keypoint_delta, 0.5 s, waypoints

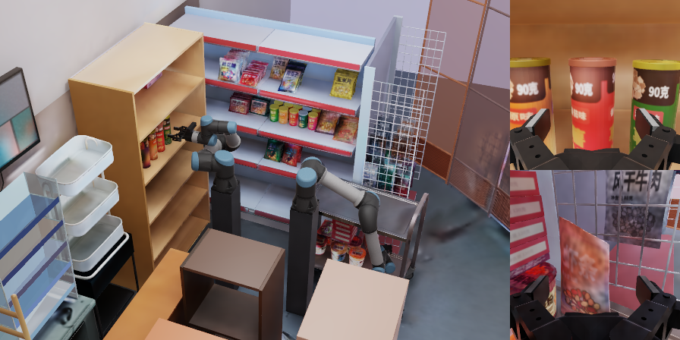R 838 2941 3189, -7 21 98, 100 2 7, 85. L -528 2162 3397, -94 0 35, 35 0 94, 82. Camera 2003, 0 59 81, 100 0 0

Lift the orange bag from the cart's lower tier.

R501503508497502499497497502 L500500500501500504498500496
